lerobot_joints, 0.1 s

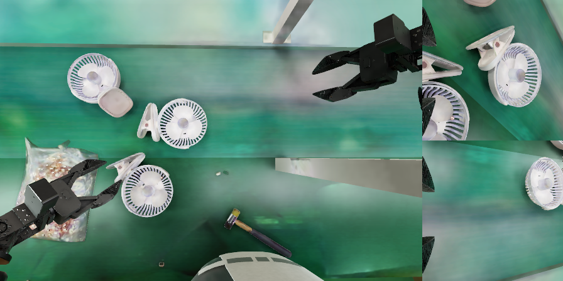R joints -39 -46 32 -100 2 37 88, 465 -195 194, -3 55 -84, 100 -4 -6, 51. L joints 85 53 50 -131 36 13 -33, 237 336 130, 43 -54 -73, -75 -66 4, 59. Camera 278 92 782, 7 -3 -100, 0 -100 3
{"right_j1.pos": -38.8, "right_j2.pos": -46.2, "right_j3.pos": 32.4, "right_j4.pos": -100.3, "right_j5.pos": 2.0, "right_j6.pos": 36.6, "right_j7.pos": 87.6, "right_grip.pos": 56, "left_j1.pos": 84.5, "left_j2.pos": 52.8, "left_j3.pos": 49.6, "left_j4.pos": -131.3, "left_j5.pos": 36.4, "left_j6.pos": 12.7, "left_j7.pos": -33.2, "left_grip.pos": 64}

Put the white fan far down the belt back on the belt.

{"right_j1.pos": -38.8, "right_j2.pos": -46.2, "right_j3.pos": 32.4, "right_j4.pos": -100.3, "right_j5.pos": 2.0, "right_j6.pos": 36.6, "right_j7.pos": 87.6, "right_grip.pos": 57, "left_j1.pos": 87.1, "left_j2.pos": 52.1, "left_j3.pos": 48.1, "left_j4.pos": -138.5, "left_j5.pos": 41.6, "left_j6.pos": 18.5, "left_j7.pos": -21.3, "left_grip.pos": 64}
